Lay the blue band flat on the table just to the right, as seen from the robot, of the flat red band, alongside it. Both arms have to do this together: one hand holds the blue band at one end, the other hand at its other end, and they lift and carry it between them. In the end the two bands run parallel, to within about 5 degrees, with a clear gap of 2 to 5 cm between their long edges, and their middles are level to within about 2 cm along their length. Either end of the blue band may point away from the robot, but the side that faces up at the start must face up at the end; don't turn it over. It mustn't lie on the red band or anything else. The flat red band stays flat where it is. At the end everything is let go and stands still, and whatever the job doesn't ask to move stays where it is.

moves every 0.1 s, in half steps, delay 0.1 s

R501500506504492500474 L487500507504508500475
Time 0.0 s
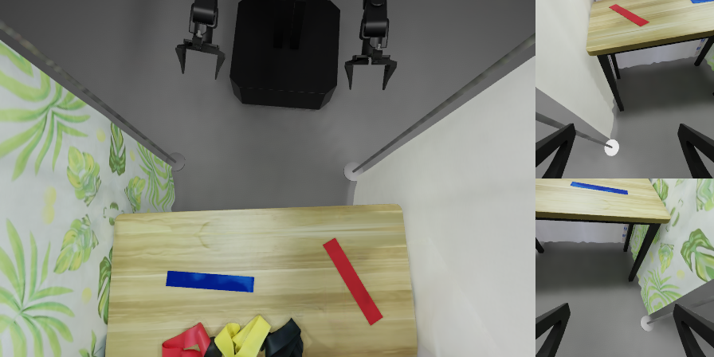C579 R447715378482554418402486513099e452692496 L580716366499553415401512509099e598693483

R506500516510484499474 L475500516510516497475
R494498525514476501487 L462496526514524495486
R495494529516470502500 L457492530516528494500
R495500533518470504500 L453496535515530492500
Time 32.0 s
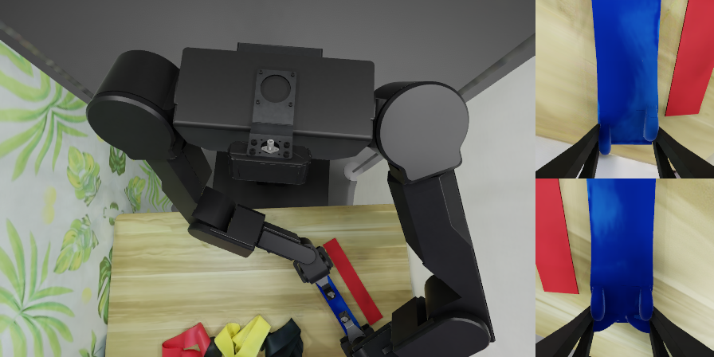C579 R534747232508600503413509452048e461683257 L566746177508600505586491549048e582637213

R499528514e504498498 L497530512
R502524516e504498498 L497528512
R499522510 L503524510
R501518506 L503522508
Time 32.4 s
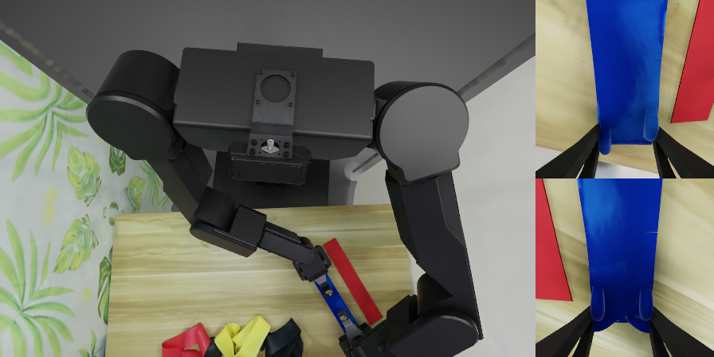C579 R534752233508600504412509453048e462683257 L566750177508600505587491549048e579640214

R501518508 L503522510
R499516510 L501520510
R499512512 L501514512
R501506512 L501510510
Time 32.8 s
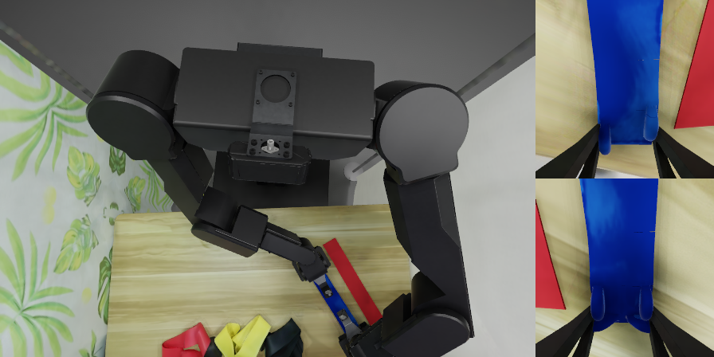C579 R534754232508600504412508452048e463683257 L567753177508600505586491549048e577642214

R503504510 L499508508
R503504512 L499508510
R503504512 L497508510
R501504512 L499508512
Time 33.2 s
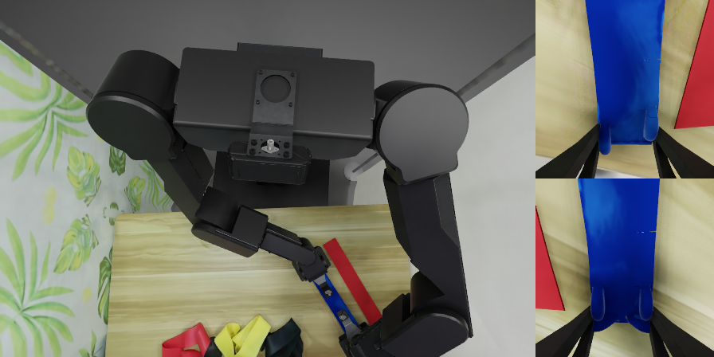C579 R534754232508600504412509452048e463683257 L567753177508600505586490550048e577642214

R501504508 L499506508
R501504508 L499502506
R501502506 L498502504
R501502506 L498502504
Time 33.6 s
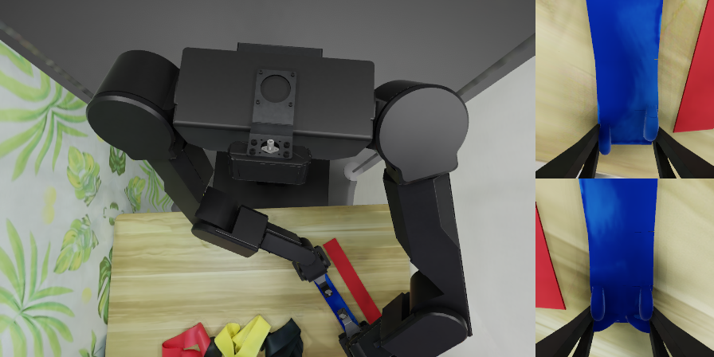C579 R534755233508600505412509453048e463683257 L567754178508600505586490549048e577642214

R501502506
R500502504
hold
hold
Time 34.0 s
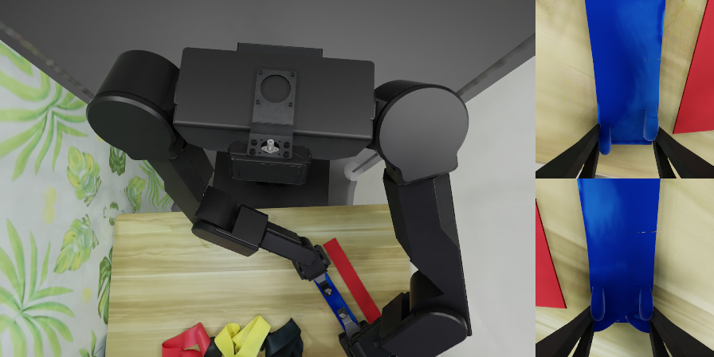C579 R534755234508600505412510453048e463683258 L567754178508599506586490549048e577642214

hold
hold
hold
hold
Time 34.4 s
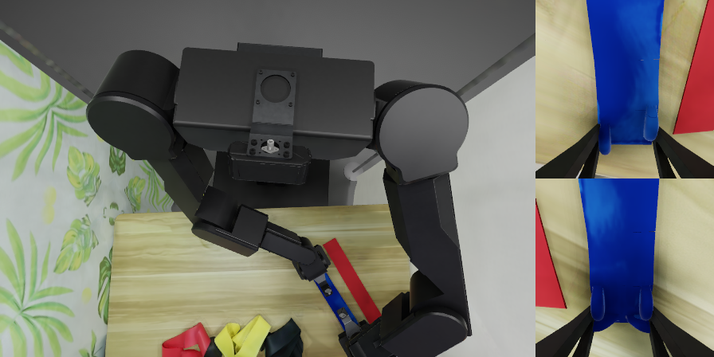C579 R534755234508600505412510453048e463683258 L567754178508599506586490549048e577642214

hold
hold
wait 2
R503502506500502500490 L500502498500504500490
R505504512500504500490 L500504498
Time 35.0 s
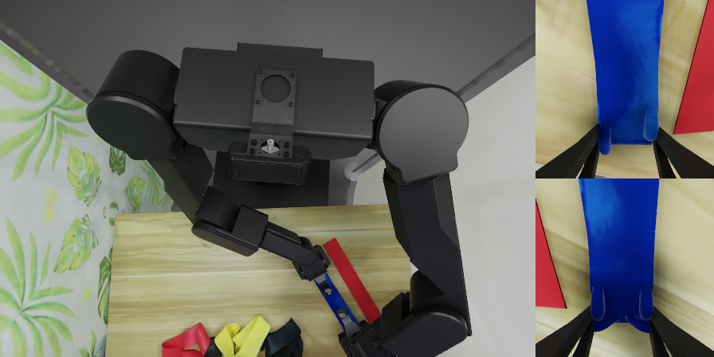C579 R534755234508600505412510453048e463683258 L567754178508600506587490549048e577643214

R505506514 L502506498500504498490
R505502508 L498504498
L499502494
L501500494
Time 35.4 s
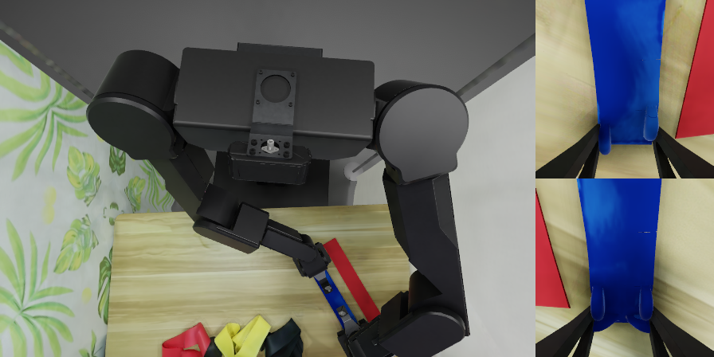C579 R535756236509599506412510454048e464684259 L566755179508599506588490546048e577643214

L503500494
L503500494
L503500494
L503498494
L503498494
L504498496
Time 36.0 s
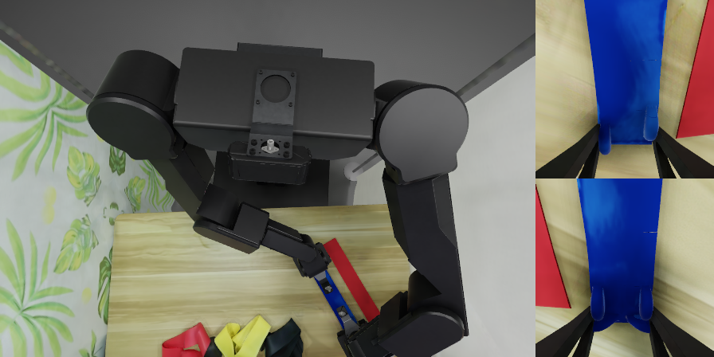C579 R535756236509599506412510454048e464684259 L566755179508599506588490546048e576643214

L504498496
L502498496
L502498496
L502498496
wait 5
R498502498498502500527 L502502500498500500527
R498504498498502500527 L502502500498500500527
R500504502500500500523 L498502502502498502524
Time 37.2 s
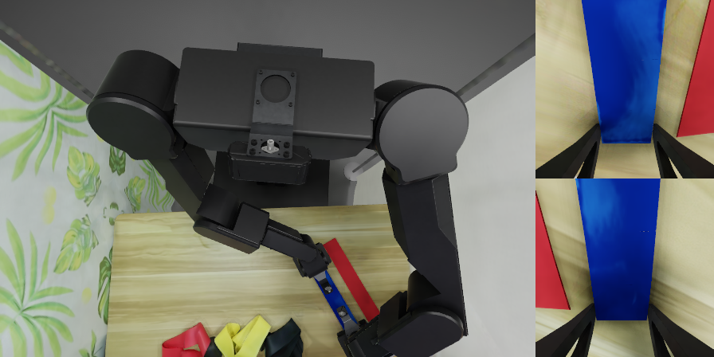C579 R535756235509599505411510455050e464684259 L566755179509599505588490546050e576643214

R500502502500500500505 L490502505502500502506
R502486502 L496488502
R504472502 L490474505
R504448496 L482450506501502506500
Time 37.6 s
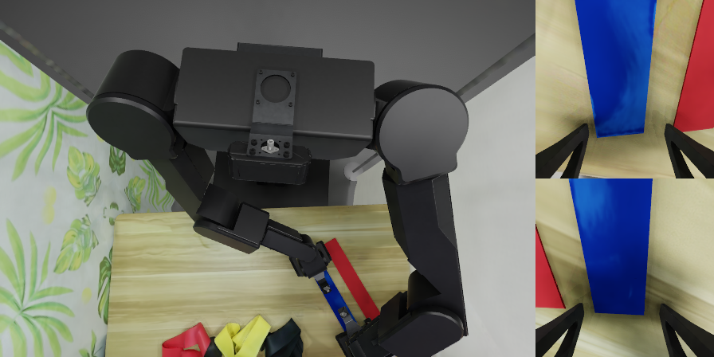C579 R534755236507600507411509456073e464684259 L568754178511599505588488547073e577642214

R505428493495498494500 L490430501
R497422486493496495500 L490424501501502506500
R494416478493496495500e471474452 L480426504501504506500
R498430478491498495500e479472452 L475444508503504508500
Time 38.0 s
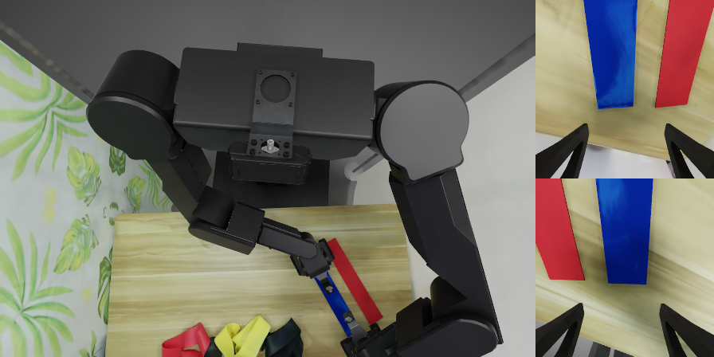C579 R534744238507599508410510457073e461683257 L569742178512599505587487547073e584634213

R502448482492496497500 L479458508503504508500
R501474494 L487480507
R502488496 L489490507
R499490492 L491496507
